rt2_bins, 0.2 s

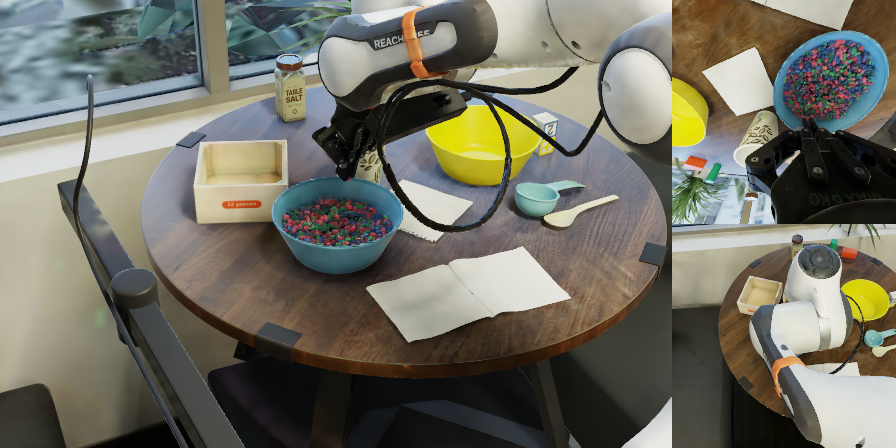R 643 143 107, 27 10 -96, -33 94 0, 6. Camera -415 506 759, 79 -26 -55, -31 -95 0

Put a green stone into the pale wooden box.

0 128 128 128 128 128 128 254
